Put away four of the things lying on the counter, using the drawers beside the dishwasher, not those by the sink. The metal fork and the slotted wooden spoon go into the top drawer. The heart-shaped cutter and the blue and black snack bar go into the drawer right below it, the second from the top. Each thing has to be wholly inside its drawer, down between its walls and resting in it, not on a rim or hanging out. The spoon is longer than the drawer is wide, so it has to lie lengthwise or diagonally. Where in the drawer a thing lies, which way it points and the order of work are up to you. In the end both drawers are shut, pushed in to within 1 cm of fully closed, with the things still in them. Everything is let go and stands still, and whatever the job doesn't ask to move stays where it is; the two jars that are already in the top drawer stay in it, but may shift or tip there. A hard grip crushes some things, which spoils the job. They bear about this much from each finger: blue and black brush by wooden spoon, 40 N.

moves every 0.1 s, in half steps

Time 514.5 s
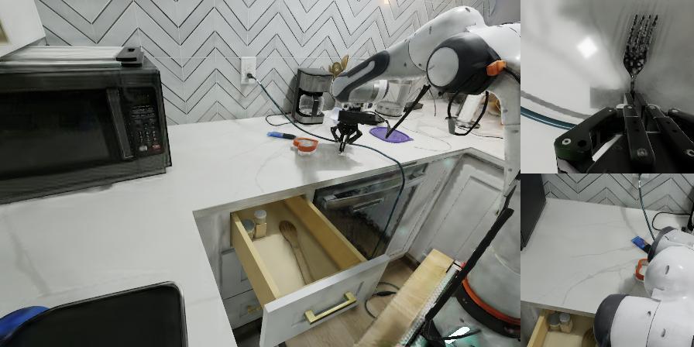C532 R595620495499600500402499522008e611512382

R497488441498500499491
R488488416
R487486421
R484484409
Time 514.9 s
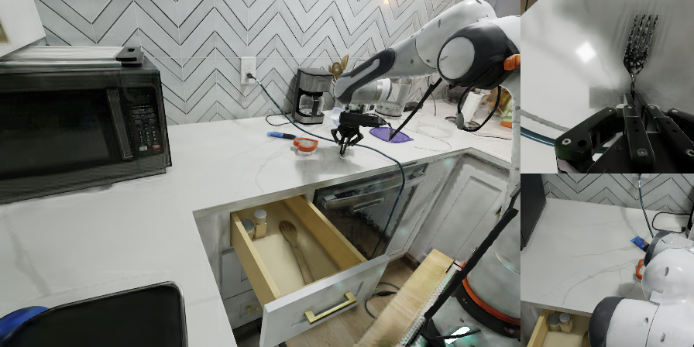C532 R593620487497600499402498521008e612508377

R487484404500502494491
R490482418502502493491
R484448417502502493491
R478416417503500495491
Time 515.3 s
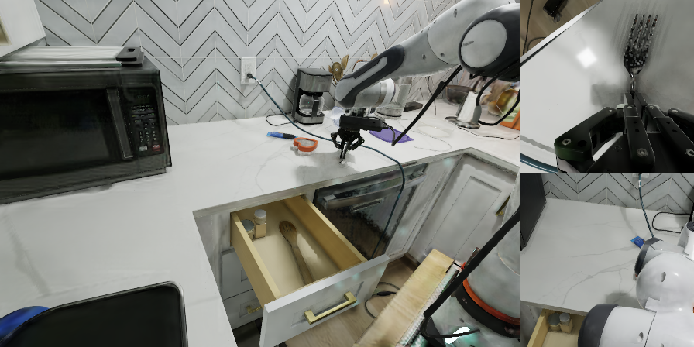C532 R590618476498600499402498520008e614502369

R477398428
R480394433
R493422450
R504452468500504494491
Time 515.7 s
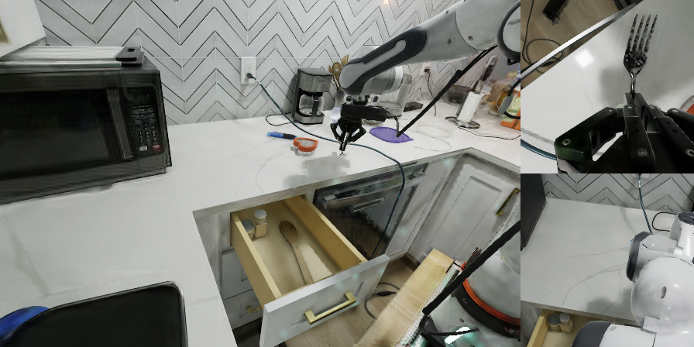C532 R585606468497600500402497518008e619497360

R512478482500504492491
R514490490498504492491
R512492493498504492492
R511490495500504492492
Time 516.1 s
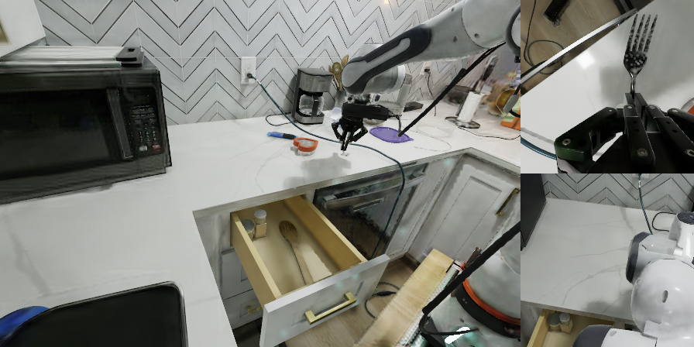C532 R586605466498600500402498519008e620496358

R508488498500504494491
R504488499
R502490499
R502494501
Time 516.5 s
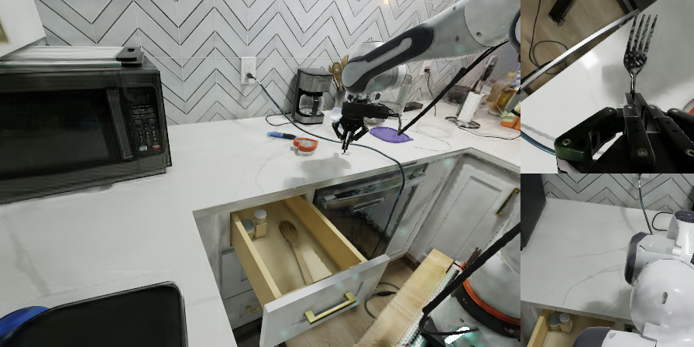C532 R586604466500600500402500520008e620496358

R503498503
hold
hold
hold
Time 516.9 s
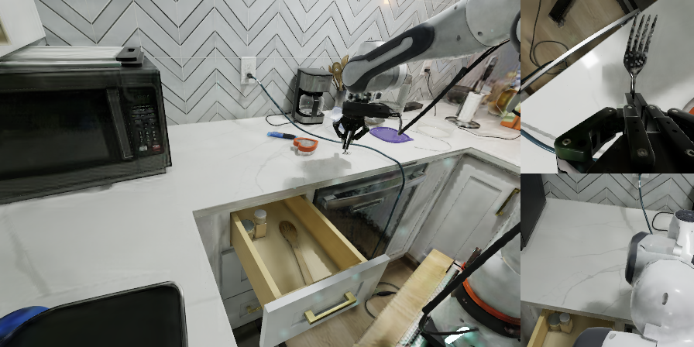C532 R587603466500600500402500521008e620496357

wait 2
R482502478500496500491
R463502454500492500492
R461504448500492500492
R455502431500492500491
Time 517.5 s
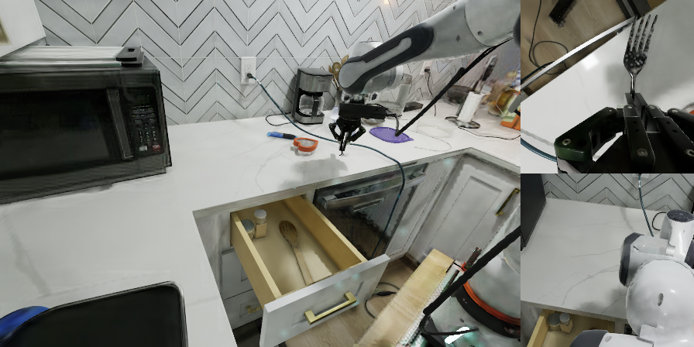C532 R582604462501600500401501517008e620495356

R452502422501490502492
R450502414501490502492
R462500429501492502492
R462500427503492503492
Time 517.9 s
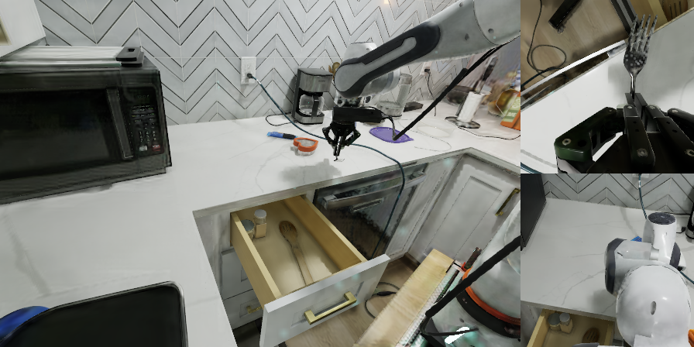C532 R575604452501600498401501512008e621494351

R460502426503492503492
R451504418505490503492
R460504434505492503491
R457504433505492503492
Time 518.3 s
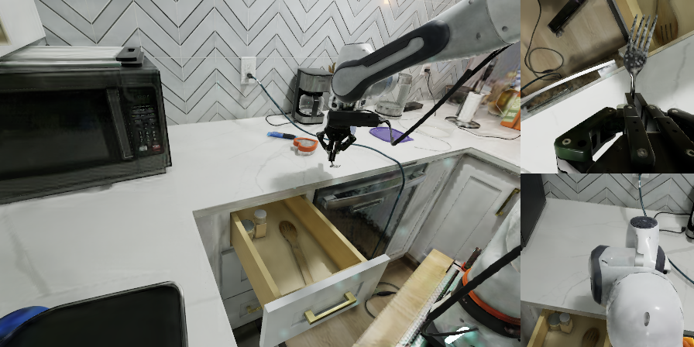C532 R568604442502600498400502507008e623493347

R457504431505492503492
R451504424505490503492
R461504438505492505492
R460504436505492505492
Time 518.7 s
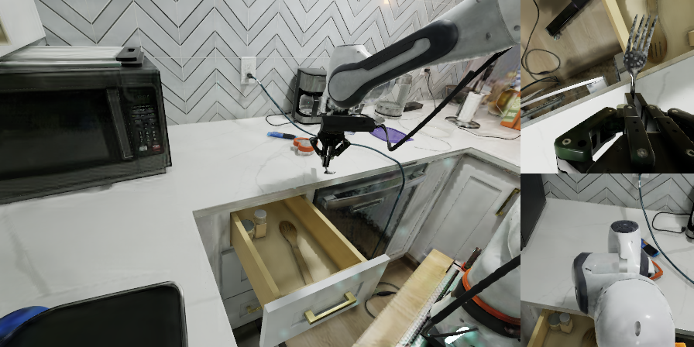C532 R560605432502600498400502502008e624492343

R460504434505492505492
R453504426505490505492
R461504440505492505492
R458504437505492503492
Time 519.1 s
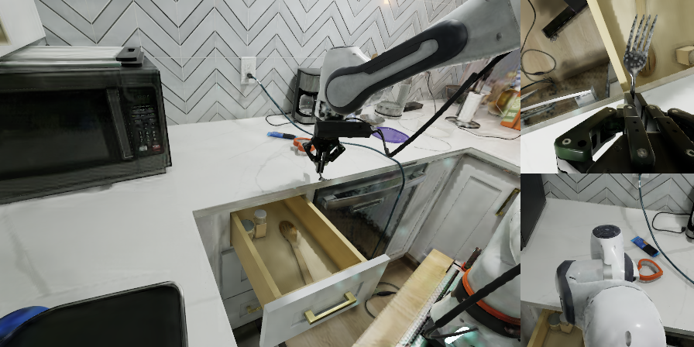C532 R554605423502600498400502497008e625491340

R458504435505492503492
R451504426505490503492
R461504440505492505492
R459504439503492505492
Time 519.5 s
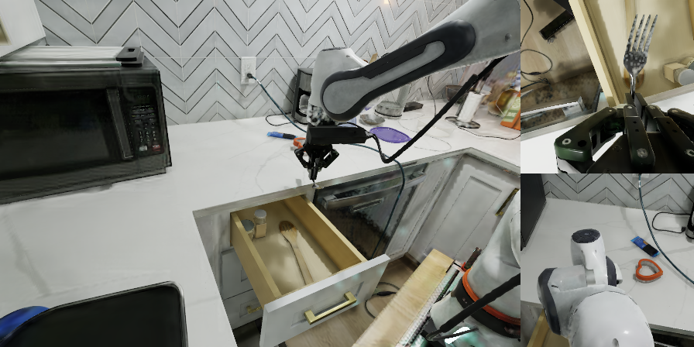C532 R547605414502600498400502492008e625491338

R458504437503492505491
R452504428503492505492
R459504440503494505492
R456506437502494506492
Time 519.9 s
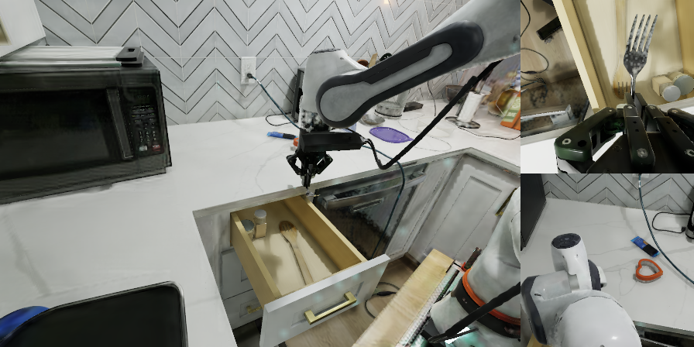C532 R541606405503600499401502487008e625491336

R453506434502492506492
R447508425502492506492
R456508437502494506492
R457524439500494506492
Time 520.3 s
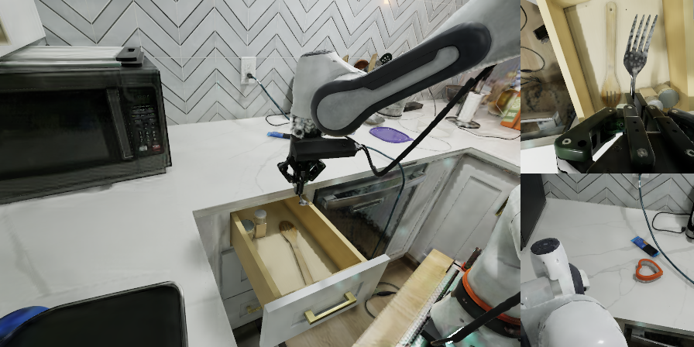C532 R533606394503600500402503482008e624491335

R457540441500494506492
R452554438500494506492
R462548452498498507492
R470566467
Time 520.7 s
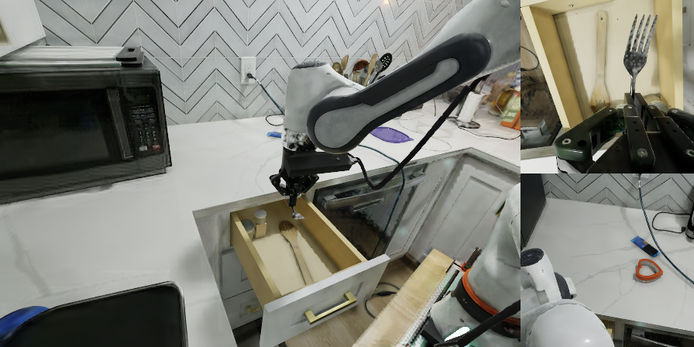C532 R529610387502600501403503478008e622491335

R480582480497500505492
R484600486
R486584487
R487586491
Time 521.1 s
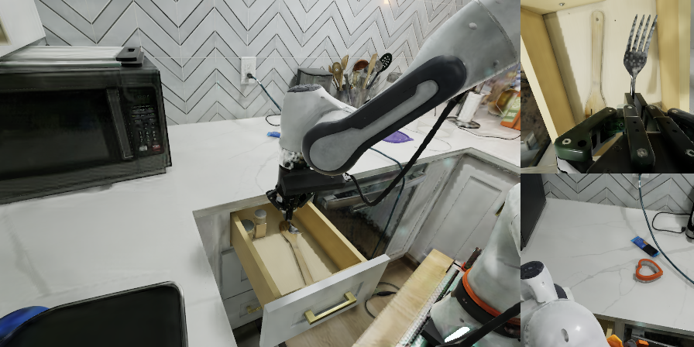C532 R527621385502600500403502477008e616492338

R488588495
R491598496
R493582496
R495586497
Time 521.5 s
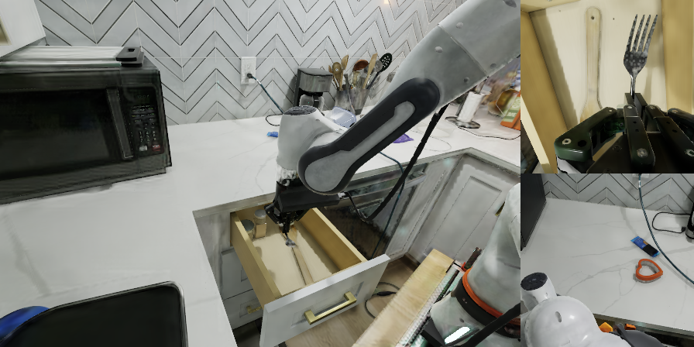C532 R526634384502600499403502477008e609495343

R494590500
R496598499
R496582499
R496584499
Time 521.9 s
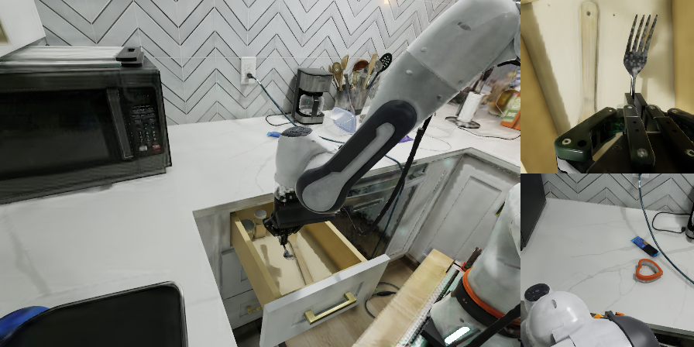C532 R526646384502600499403502477008e601499348

R496578501
R495574503
R495568503
R495560505
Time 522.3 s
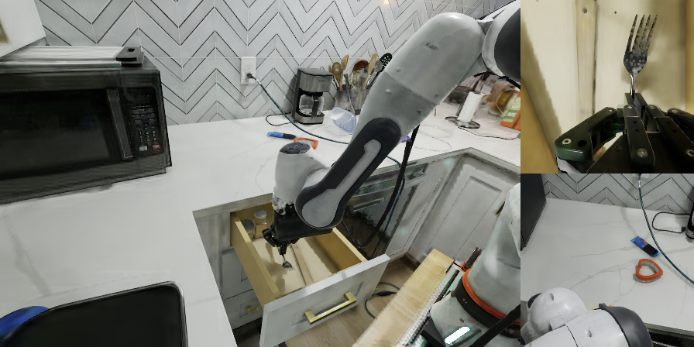C532 R527655383502600499403502477008e596502351

R491550506
R491542506
R491534506
R491530506
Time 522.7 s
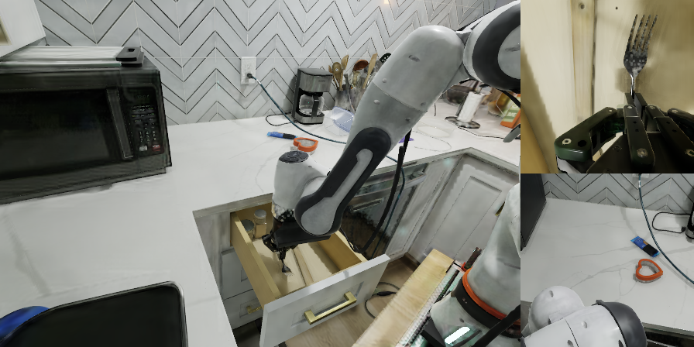C532 R527661383502600499403502477008e592505354

R491528506
R493528504
R493528504
R493522504
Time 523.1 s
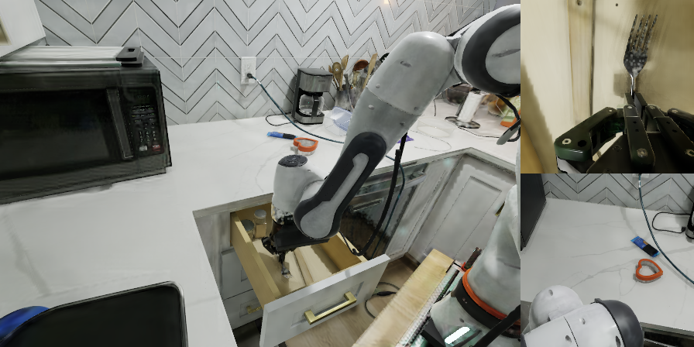C532 R527663384502600499403502477008e590507355

R493516504
R493510504
R493508504
R497508503
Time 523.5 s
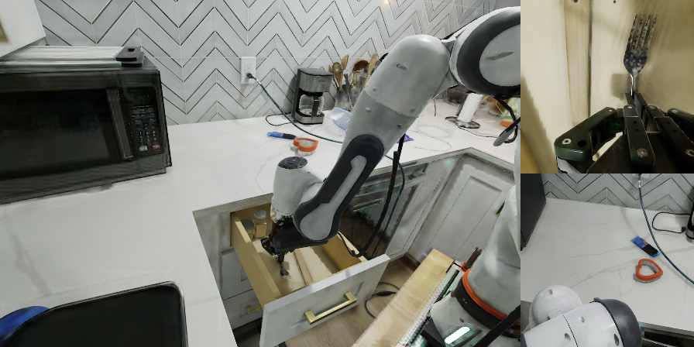C532 R526665384501600500403501477008e589508355

R499506502
hold
hold
hold
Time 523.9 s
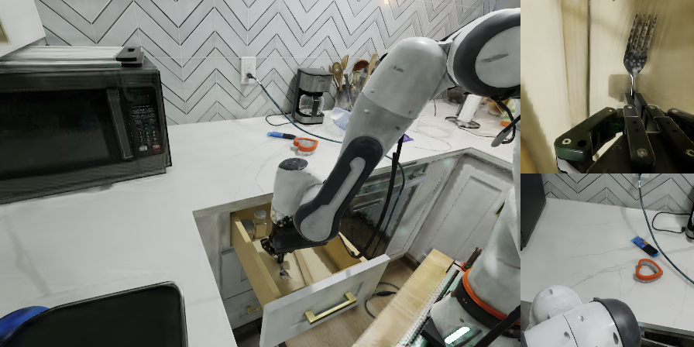C532 R526666384500600500402500478008e588508356

hold
hold
R500498500500500500520
R500498500500500500520
R500500500500500500520
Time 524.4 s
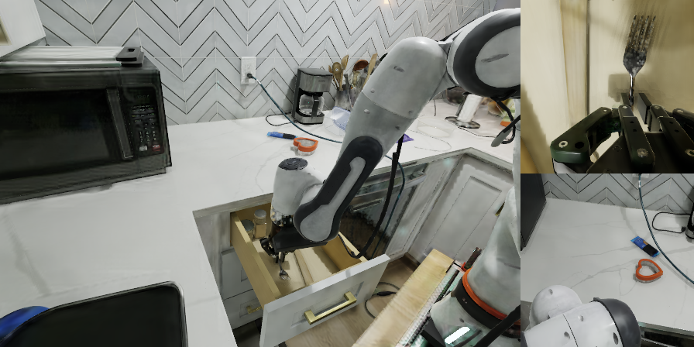C532 R526666384500600500402500478022e588508356

R502500499500500500511
R502468499
R502436499
R500394492
